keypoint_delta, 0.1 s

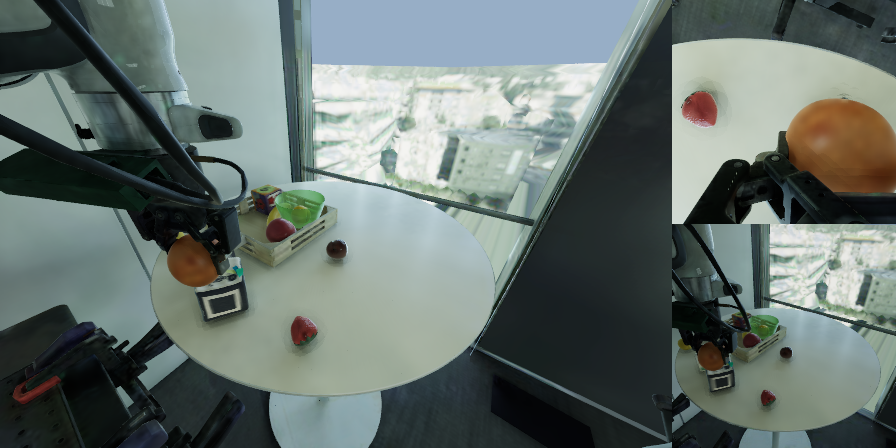R -189 222 259, 1 100 2, -98 1 22, 69. Camera 377, 2 50 87, 100 -3 0

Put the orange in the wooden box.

R494494552456500504536498488
